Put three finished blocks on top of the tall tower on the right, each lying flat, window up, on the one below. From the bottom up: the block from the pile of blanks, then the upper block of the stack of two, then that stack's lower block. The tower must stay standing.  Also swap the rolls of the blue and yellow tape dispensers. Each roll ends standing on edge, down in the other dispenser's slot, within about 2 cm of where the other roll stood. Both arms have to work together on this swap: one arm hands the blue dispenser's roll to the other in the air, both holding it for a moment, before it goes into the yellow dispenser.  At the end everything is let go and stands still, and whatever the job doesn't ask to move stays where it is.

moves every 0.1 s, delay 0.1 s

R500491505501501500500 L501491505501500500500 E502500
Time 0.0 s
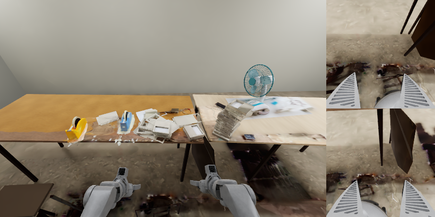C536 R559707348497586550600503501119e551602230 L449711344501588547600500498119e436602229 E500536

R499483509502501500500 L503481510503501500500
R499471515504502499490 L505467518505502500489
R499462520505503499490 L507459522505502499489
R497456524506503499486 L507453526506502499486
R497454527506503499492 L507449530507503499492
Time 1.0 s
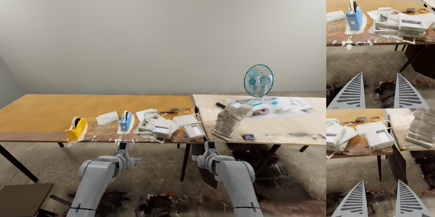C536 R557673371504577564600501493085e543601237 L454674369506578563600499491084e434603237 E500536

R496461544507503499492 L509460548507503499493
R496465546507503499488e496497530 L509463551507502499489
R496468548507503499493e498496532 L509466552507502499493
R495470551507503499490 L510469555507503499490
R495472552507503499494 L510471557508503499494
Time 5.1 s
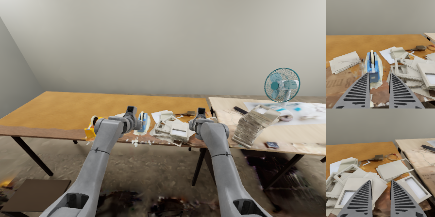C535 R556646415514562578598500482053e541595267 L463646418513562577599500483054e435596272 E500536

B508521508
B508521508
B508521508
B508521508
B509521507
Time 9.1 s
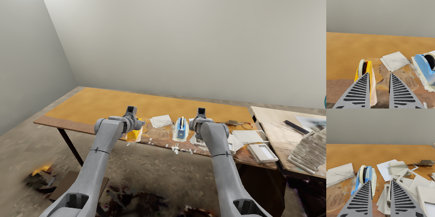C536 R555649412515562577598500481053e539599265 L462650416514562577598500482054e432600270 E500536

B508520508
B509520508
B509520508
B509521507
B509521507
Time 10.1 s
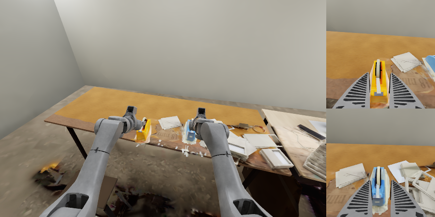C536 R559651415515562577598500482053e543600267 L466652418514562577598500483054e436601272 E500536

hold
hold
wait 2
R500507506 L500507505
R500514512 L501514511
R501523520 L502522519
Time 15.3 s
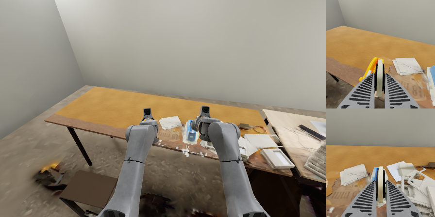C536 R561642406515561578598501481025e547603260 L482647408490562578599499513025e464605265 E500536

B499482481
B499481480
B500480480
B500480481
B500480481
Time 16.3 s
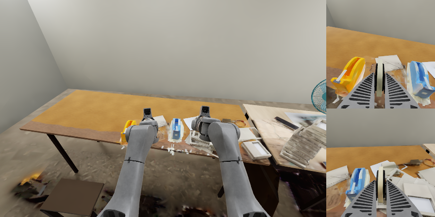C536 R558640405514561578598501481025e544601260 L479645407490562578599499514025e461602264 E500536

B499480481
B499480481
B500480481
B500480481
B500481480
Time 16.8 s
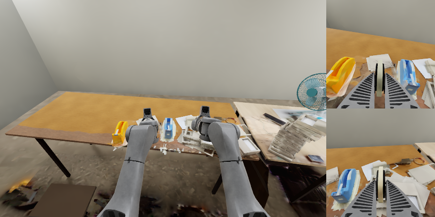C535 R557642409514561578598501482025e544603264 L478647410489562578599499515025e461604267 E500536

B500481480
B500481480
B500480481
B500480481
B500480481
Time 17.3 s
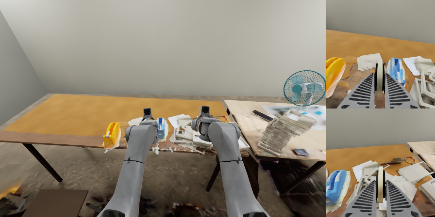C536 R556640405514561578598501482025e543601260 L477645407489562578599499514025e460602264 E500536

B500480481
B500480481
B499481481
B499481481
B499481480
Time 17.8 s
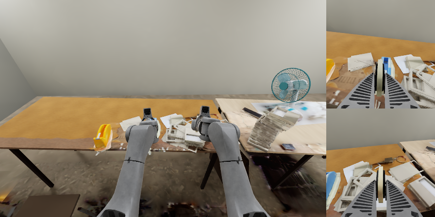C535 R559642404514561578598501481025e545603259 L480647406490562578599499514025e463604262 E500536

B499481480
B498480481
B498480481
B498480481
B497480481
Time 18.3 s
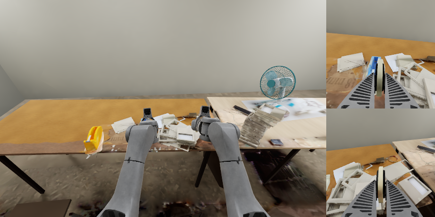C535 R564641405514561578598501482025e551602260 L484646407489562578599499514025e468603263 E500536

B497480481
B497485486
B498489492
B498493496
hold
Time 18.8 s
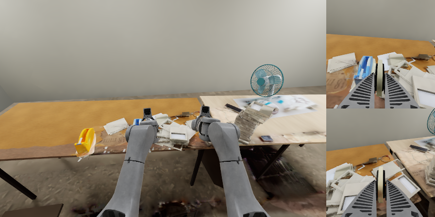C536 R558641406514561578598501482025e545602261 L479646407489562578599499514025e462604264 E500536

hold
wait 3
L493500506
L487500513
L476500524
L471500531e471492527
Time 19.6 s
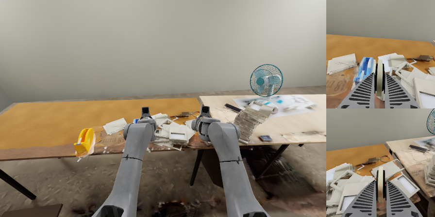C536 R558641406514561578598501482025e545602261 L474647412489562578599499514025e458602269 E500536

L464498538e466488532
L455496542501500501490
L458496542
L462496539
L474506529
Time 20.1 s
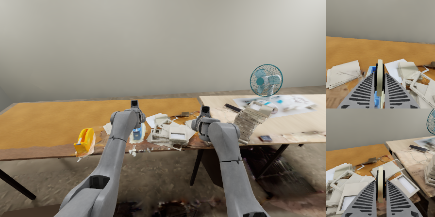C536 R558641406514561578598501482025e545602261 L457648430490562578599498513025e447596282 E500536

L485515520
L494519510
L496517505
L498514502
L499513501
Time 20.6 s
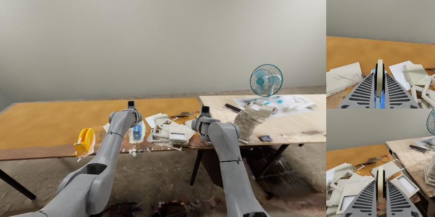C536 R558641406514561578598501482025e545602261 L453655436490562578599498514025e443593287 E500536

L499507501
L499502501
hold
hold
hold
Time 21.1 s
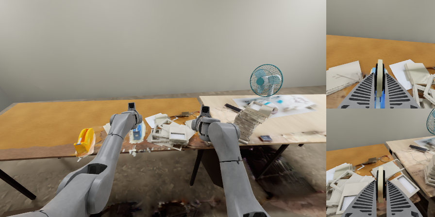C536 R558641406514561578598501482025e545602261 L453657436490562578599498514025e443592288 E500536

hold
L499503500
L499506499
L499510499
L500513499
L500519499
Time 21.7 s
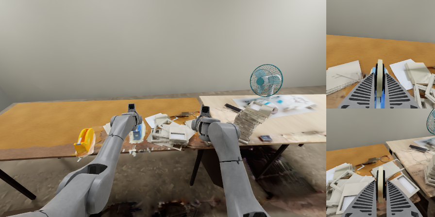C536 R558641406514561578598501482025e545602261 L453660436490562578599498514025e443592288 E500536

L500523500
L500521500
L499518500
L500509500
L500503500
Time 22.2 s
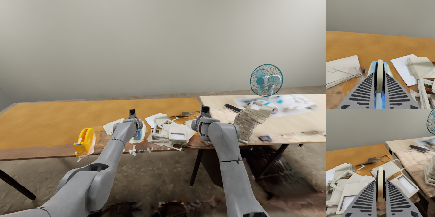C536 R558641406514561578598501482025e545602261 L453669436490562578599498514025e443591289 E500536

hold
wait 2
L500500500500500501524
L500500500500500501524
L500500500500500500522
hold
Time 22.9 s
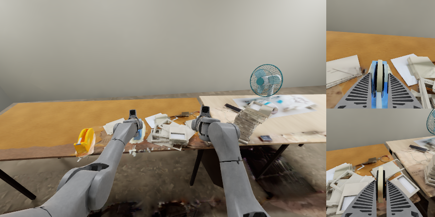C536 R558641406514561578598501482025e545603260 L453669436490562578599499514046e443592289 E500536

hold
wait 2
R495499500502498498490 L500495494
R491499500504496495490 L501490488
R486499499507493492490 L503486477
R483499498509491489490 L504484469
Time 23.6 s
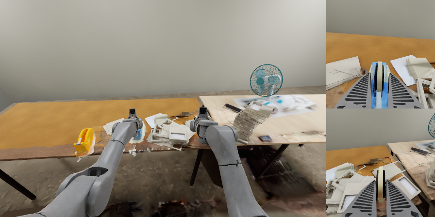C536 R554641406513556582599496487025e548604256 L453664432490561579599499514047e443595284 E500536

R481499497511490488490 L509483466500500494500
R480499497512489487490 L515483466500501489500
R480502496511489487490 L516486471500501486500
R479502496511489487490 L518488477500501484500
R479501497511488487490 L518489479500501483500
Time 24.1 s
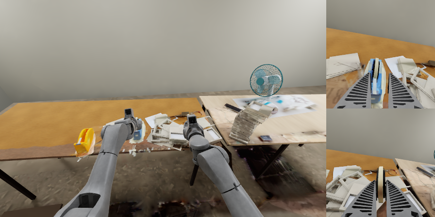C536 R542639405507536593597475503025e560608245 L459655419501561579597482513047e444603269 E500536

R478501497511488486490 L519488480500501483500
R479500497511489486490 L519488479500501483500
R478500497511489487490 L519487480501501483500
R479499498512489487490 L518487480501501484500
R478497499512488487490 L519487479500501483500
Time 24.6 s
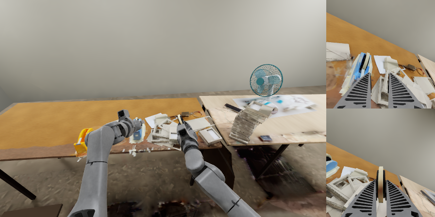C536 R529640403493518598586451515025e569608242 L466648410519557580588454512047e446606260 E500536

R478497499512488487490 L519487480500501483500e500504482
R479496500512489487490 L519486480501501483500e497504481
R478497499512489487490 L513489480500501485500
R478496499512489487490 L514489479500501484500
R478496500512488487490 L519486480501501483500
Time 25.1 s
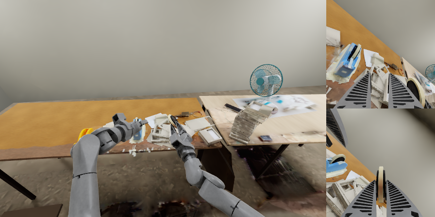C536 R518639401477503597571432519025e575607246 L474641402534549580573433510047e447608252 E500536

R477495500512488487490 L518486480501501483500e497502480
R477495500512489487490 L518486480501501483500e493502480
R478496500512489487490 L511491481500500486500
R479496500511489488490 L510492483500501487505
R481496501511490489490 L513490485500501488505e495500485
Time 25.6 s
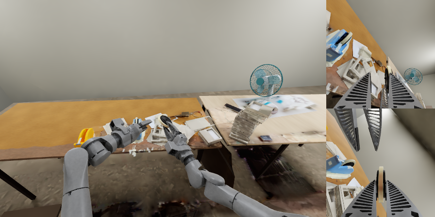C536 R505638399455491589547413515025e577606256 L483633392548535580550414508049e448608243 E500536

R486496501508493492490 L510493489500501491500e488500487
R491496502505495495490 L503500491499500494500
R494497501503497497490 L501501495
R498498501 L500501498e495500497
R499499500 Le494500498
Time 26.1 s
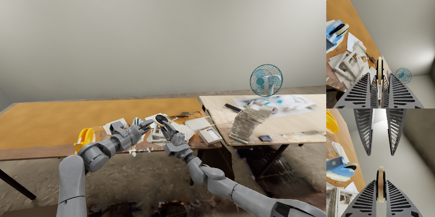C536 R501637400448489585538408511025e577604261 L485630389552530580541409507051e447608239 E500536

hold
hold
hold
hold
hold
hold
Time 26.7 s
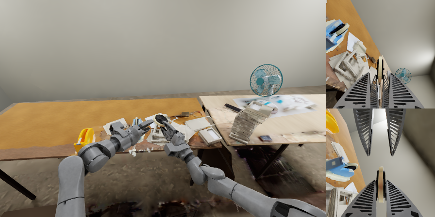C536 R501637400448488584538408511025e577604261 L485630389552530580541409508051e445608240 E500536

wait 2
L505502507
L510505515
L513506523e492499518
L515507528e491498523
L510507525501500501500
L508504521
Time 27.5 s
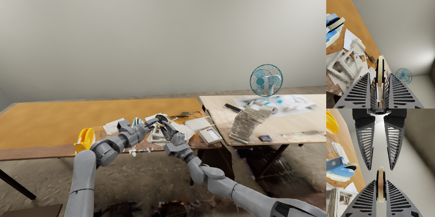C536 R501637400448488584538408511025e577604261 L493634398553530580540409508051e444608246 E500536

L506503516
L506502514
L503501509
L500499504
L499499502501500501460
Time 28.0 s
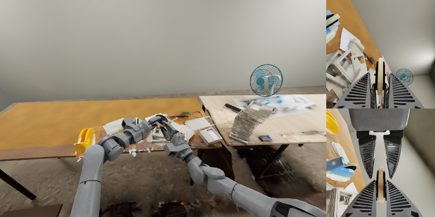C536 R501637400448488584538408511025e577604261 L495636403553530580540409507051e444607251 E500536

L499499502501500501460
L499499501500500501468
L499500501500500501475
L499500501500500500475
L499500501500500500475
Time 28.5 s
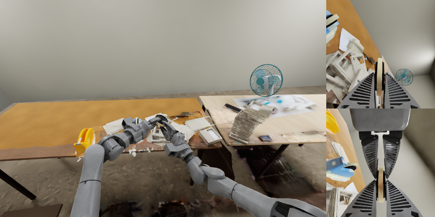C536 R501637400448488584538408511025e577604262 L495636403553529580541409507026e444607251 E500536

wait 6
R499500500500500501524
R500500500500500501524
R500500500500500500522
R500500500500501500505
hold
hold
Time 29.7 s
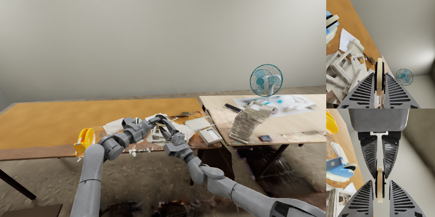C536 R501637400448488585538408510047e578604261 L495636403553530580541409507026e444607251 E500536

hold
R506502491 L497498494
R511503483 L493496489
R521506474498501501500 L488494481500500501490
R528509469497503503500 L484493477
R526513481492506507500 L472498479499500506490
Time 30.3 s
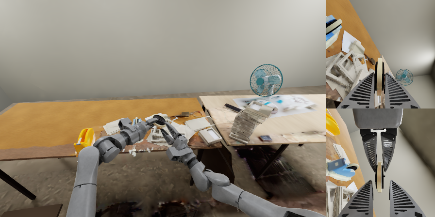C536 R506638391449488585541409511047e582605254 L490633398552530580542409507026e442608247 E500536

R521514497489509511500 L464504483499500511490
R516511505488510513500 L460504488499499514490
R513512505488509513500 L459506489499499515490
R513511504488509513500 L459506490499500515490e474495493
R514511505488510512500 L457508490499500515490e472493493
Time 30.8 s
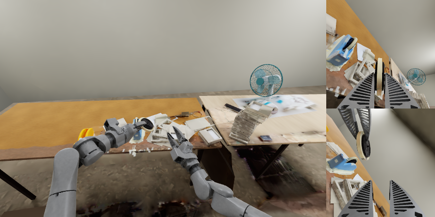C536 R516644392466497594561423520047e581606245 L469636392542542580561422509026e434607242 E500536

R513511505488510512500 L456506491499499515490
R513512505488509513500 L457506491498499515490
R513512505488509513500 L457507490498500516490
R513511505489510513500 L457507491499500516490e473489492
R513511504489510513496 L457507490499499515490
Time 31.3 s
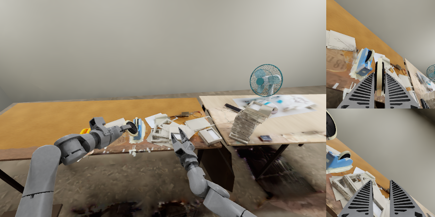C536 R524649395482510598580443521047e576608241 L448639388529553580579440511026e423603239 E500536

R513512504488509513500 L455508491499499515490
R513511505488509513500 L456507491499499515490
R512511505488509513500 L456505491499499515490
R512511505488509513500 L457505491499499515490
R512511505488510513500 L457506492499499515490e476484491
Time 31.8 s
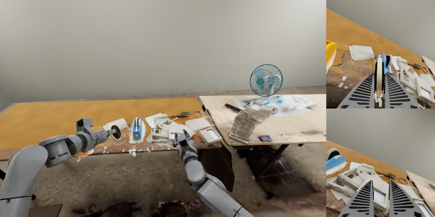C536 R532655398494528596593467516043e569608240 L425643384512560579592463515026e412597235 E500536

R512510505488510513500 L457505491499500515490e477483491
R511510505488509513500 L457507490498500516490
R512509506489509513500 L459507491498499515490
R511508507489509513500 L460506492499499514490
R509507506490509512500 L468506493499500512490
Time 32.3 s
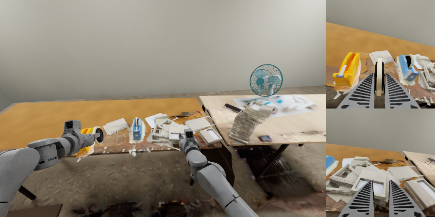C536 R539661400501547588600491503043e561608244 L403645381494562578598488517026e403591231 E500536

R509505506491508511500 L473507493499500510490
R506504505493506508500 L482505495499500507490
R504501504496504505500 L488504496499500505490
R501500502498502503500 L495503498
L499502499
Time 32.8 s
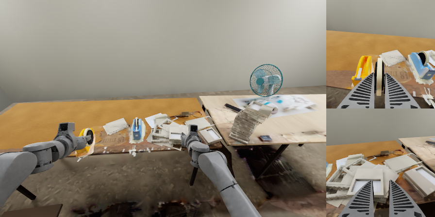C536 R542663402503555583600503494043e556607249 L393646379486562577598500518026e400587230 E500536

L501502499
L501501499
hold
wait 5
R500503503 L494500507
R500505505 L487500513
